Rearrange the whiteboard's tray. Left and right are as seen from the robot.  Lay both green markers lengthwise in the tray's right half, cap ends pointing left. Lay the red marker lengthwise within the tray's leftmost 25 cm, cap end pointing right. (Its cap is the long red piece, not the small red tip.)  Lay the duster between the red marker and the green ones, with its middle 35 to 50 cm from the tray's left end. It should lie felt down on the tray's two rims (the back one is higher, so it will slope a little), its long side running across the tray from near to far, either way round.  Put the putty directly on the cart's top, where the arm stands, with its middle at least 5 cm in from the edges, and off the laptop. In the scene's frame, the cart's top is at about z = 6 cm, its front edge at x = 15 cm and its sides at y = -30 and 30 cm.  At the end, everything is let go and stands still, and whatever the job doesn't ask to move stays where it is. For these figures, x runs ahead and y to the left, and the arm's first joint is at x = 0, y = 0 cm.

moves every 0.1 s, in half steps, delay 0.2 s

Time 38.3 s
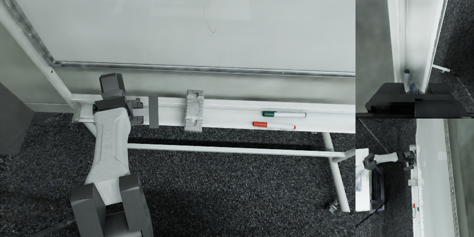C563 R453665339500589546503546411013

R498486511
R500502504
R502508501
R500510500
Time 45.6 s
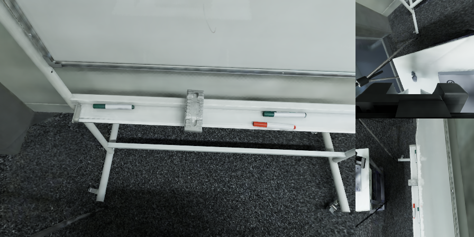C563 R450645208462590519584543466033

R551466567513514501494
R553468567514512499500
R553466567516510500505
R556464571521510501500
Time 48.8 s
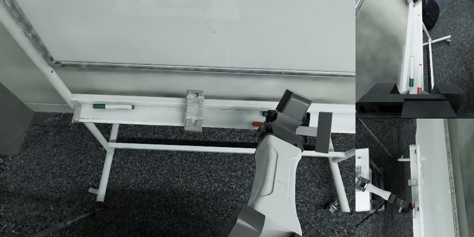C563 R579653327565565541496556417027

R524496514500508496500
R520486510503506495500
R519478511504504493500
R516482512504502493500
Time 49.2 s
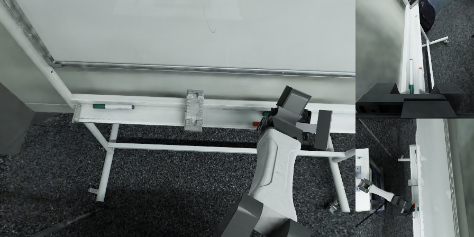C563 R581657328566566537493554416027

R516482512504502493500
R513486510503502495500
R509492505
R504500500
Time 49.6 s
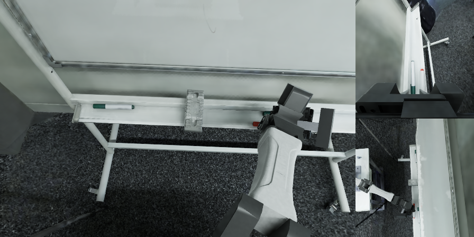C563 R582655329567564537493555417027

R501504498
R500504500
hold
hold
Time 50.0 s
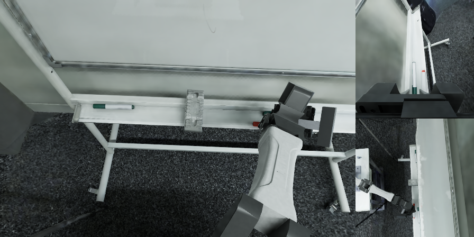C563 R583654330568563537493555417027

hold
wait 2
R511502502
R520508505
R515524502496500502500
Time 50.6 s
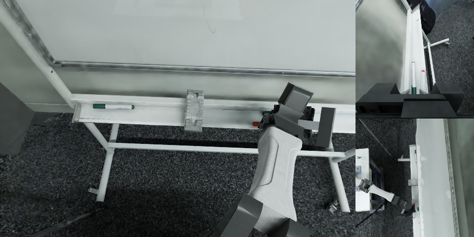C563 R583654330568563537493555417027

R508540495492500505500
R501550487491500507500
R500554484491500507500
R500544484491500507500
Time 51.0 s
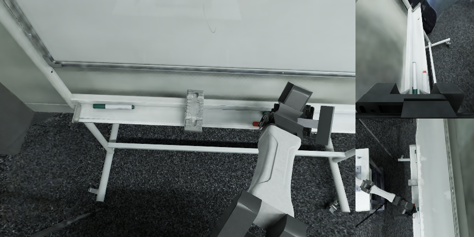C563 R584657332568563537493555417027

R500540484492500505500
R501532487492500505500
R501524487495500504500
R503518488
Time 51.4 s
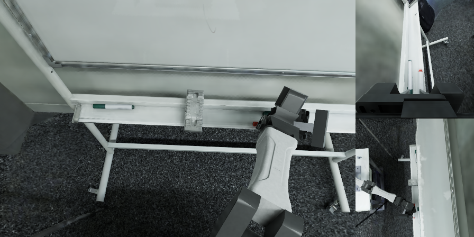C563 R584663331567566535493552415027

R503512488
R504514493
R503518499
R502518504
R501518505
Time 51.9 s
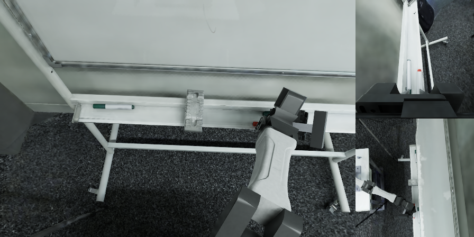C563 R584664331567566535492552415027

R499520506
R498520508
R496522502495500504500
R494524499495500504500
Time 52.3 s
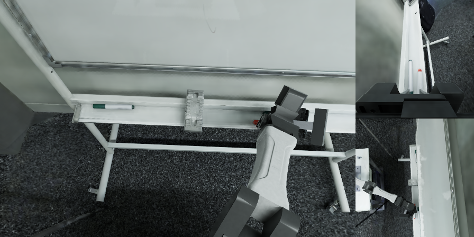C563 R585664333567565535493553415027

R492526493
R492528493
R491532492495500504500
R491534492495500504500
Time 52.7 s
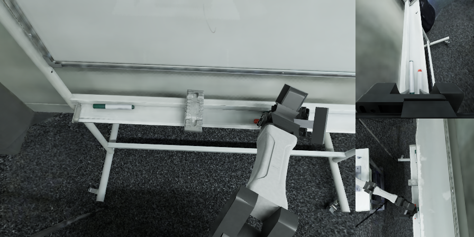C563 R585664334567565535493553415027

R492538490492500505500
R490542489492500505500
R490540489492500505500
R490540489492500505500
R491540488492500505500
R491540488492500505500
R490540489492500505500
R490540489492500505500
R491538488492500505500
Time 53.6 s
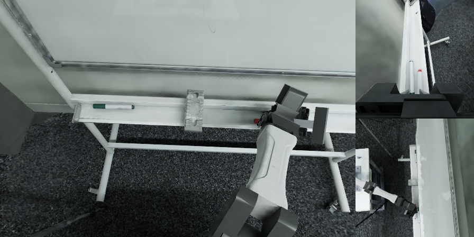C563 R585664334567565535493553416027

R493534489494500506500
R492534490494500506500
R492532490494500506500
R492532490495500504500
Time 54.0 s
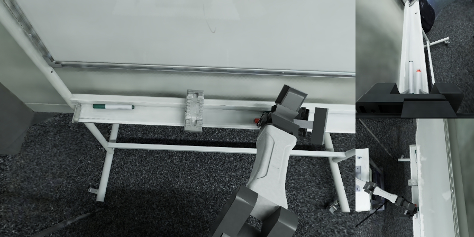C563 R586664334568565535492553415027

R492532490495498504500
R490532489494498506500
R493514496
R500500500500500500500
hold
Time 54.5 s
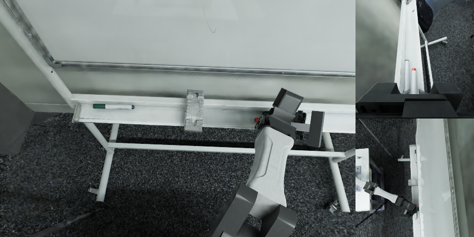C563 R585668332568566532491551414026

hold
hold
R495504501501498503485
R491506504500496504485
R492504505500496504494
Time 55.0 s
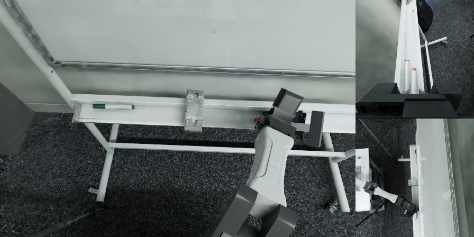C563 R585669332567566532491550414017

R493504503
R495504504
R492504505
R496470507504496500506
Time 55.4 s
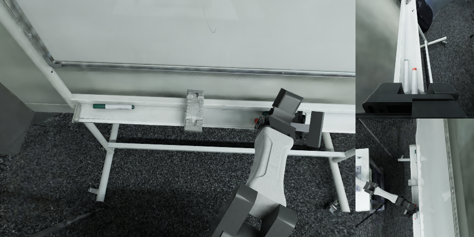C563 R585669332567566532491551414016

R500434512511496497500
R502412513515496495500
R502388515517496494500
R502390515516496493500
R504390516516496493500
R506390517516496493500
R506390517517496491500
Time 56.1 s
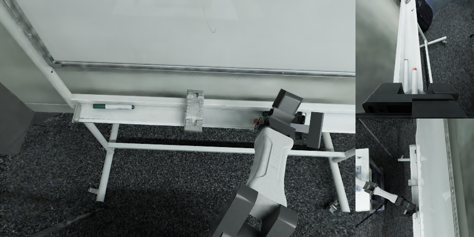C563 R585669332567567532491551414016

R507390520517496491500
R507390520519498492500
R510392522517498491500
R513396522518498490500
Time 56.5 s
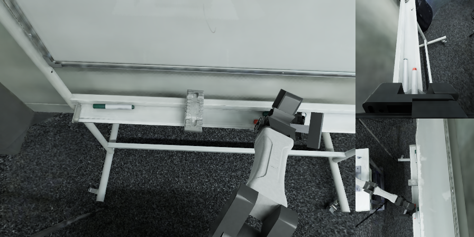C563 R584668331566568532491550414016

R514402520518500490500
R513420517515500490500
R512450512509502493500
R507488504
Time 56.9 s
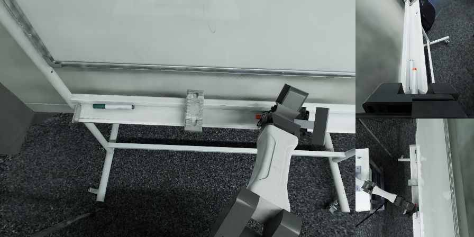C563 R584657334567564538494556417016

R504510498
R502516497
R502518497
R502516497
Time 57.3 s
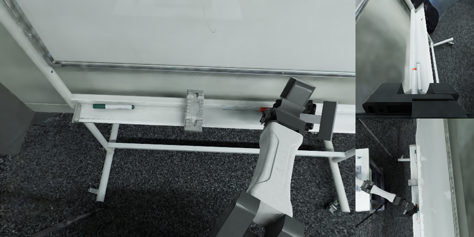C563 R585653335568562539495558419016

R504514498
R502516497
R502516497
R501518498
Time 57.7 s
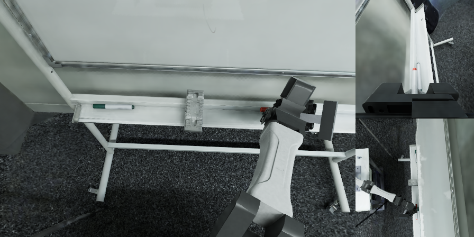C563 R585653335568562539494558419016

R501518498
R499518497
R499516497
R499510497
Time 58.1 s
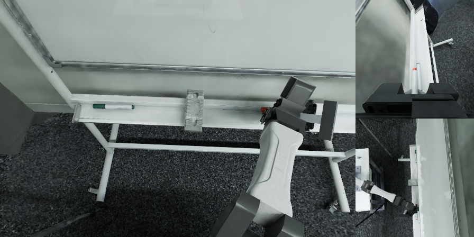C563 R585654335569562538494557418016

R498506499
R498504499
hold
R481462500501486494500
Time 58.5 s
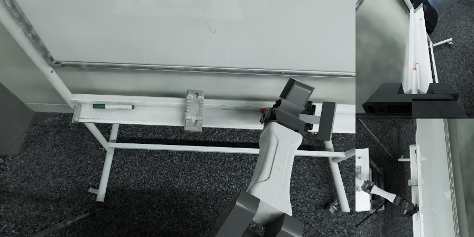C563 R585655335568562538494557418016

R462418501503472488500
R422398498493448480500
R392358505493426473500
R359342509490404462500
R326354510485388454500
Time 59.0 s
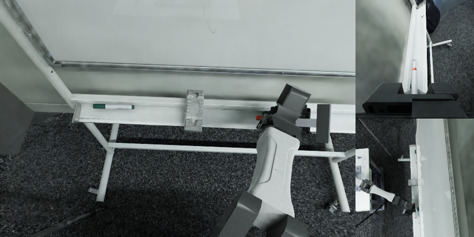C563 R580653330565562544510550414016

R304390504478378447500
R298420496474374442500
R298444487473374440500
R303450483476376439500
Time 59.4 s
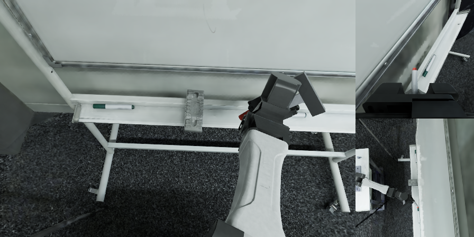C563 R554637331545557569564534431016

R307454480482378440500
R306458477484378444500
R307486480488376446500
R307512487489374449500
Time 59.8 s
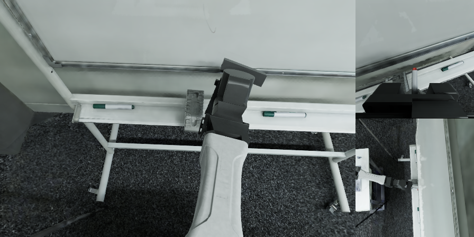C563 R524636329514562577598504479016

R309522496496372449500
R312524507504368451500
R323538527513368454500
R332550544518370457500
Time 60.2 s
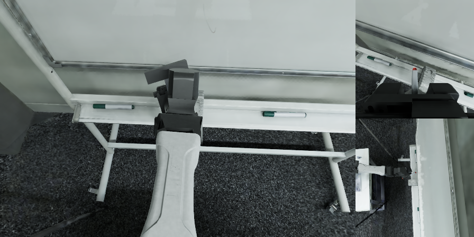C563 R495640328481568571589481542016

R346552555525376466500
R356550558531382472500
R372546551532396482500
R383546544532408486500
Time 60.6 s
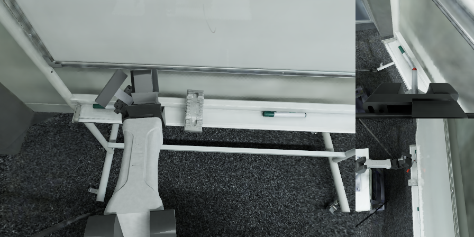C563 R474652334458572555550468580016

R416544524520434493500
R445542507510458499500
R467528497503476502500
R475514499502486504500
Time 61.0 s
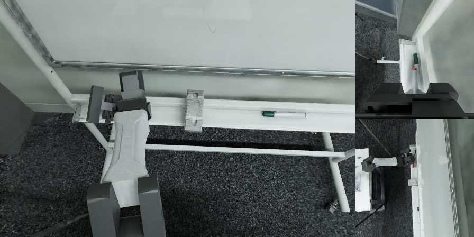C563 R460666340443572540510458590016

R478496501502490504500
R478490501502492504500
R479490499502492504500
R481490500502492504500
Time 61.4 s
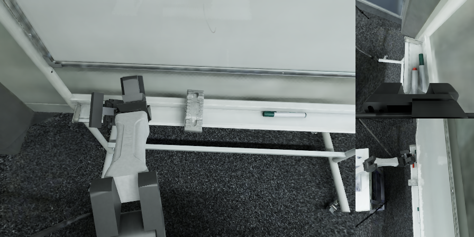C563 R459669340442572537507458591016

R479490499502494504514
R481490500502494504512
R481492500502494504508
R485496498
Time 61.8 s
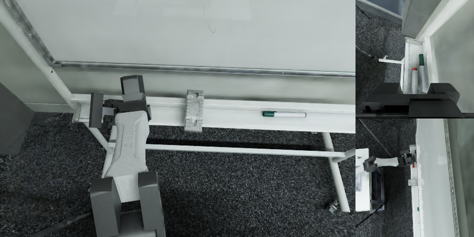C563 R459668340441572537506458591026

R489498498
R496498500
hold
hold
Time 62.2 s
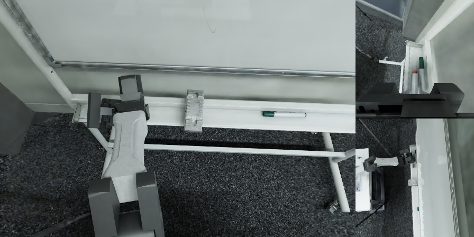C563 R456668340439571536504458590027

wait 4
R499442509511502502500
R499384518521502503500
R499356518527502505500
R498332520532502505500
R485374514526508495500
R474438505518514485500
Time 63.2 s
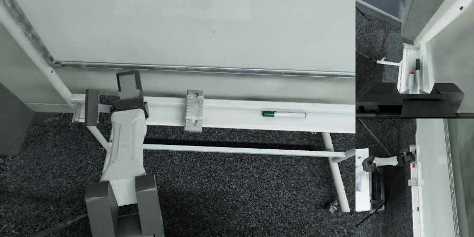C563 R456660341438568540505452588027

R453492500515526471493
R440514495512538461493
R438512498516550454500
R445514507521560452500
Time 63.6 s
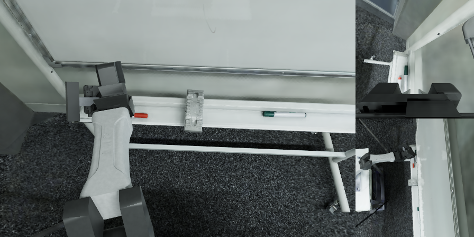C563 R447650344447567553503440580017

R471524522521560457500
R500534528517556464500
R528536528508542475500
R547532530503532483500
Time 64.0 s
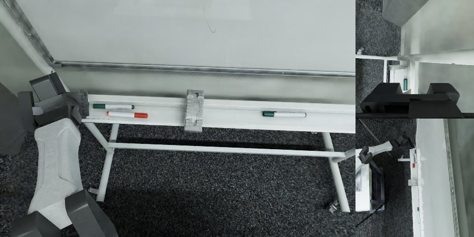C563 R431652344469569565502432573020

R547514523502522492500
R536500517504516498500
R532494510503514499500
R527494509502512501500
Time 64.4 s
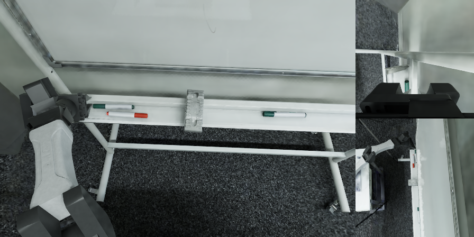C563 R432658347483571569503431572020

R525496508502512501500
R525496508502510501500
R522502506500508500500
R517502503498506499500
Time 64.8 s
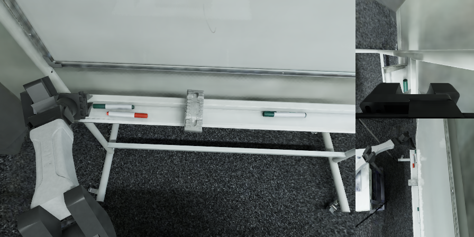C563 R433657347484570570504430571020

R507502500
hold
R497504498
R495504497
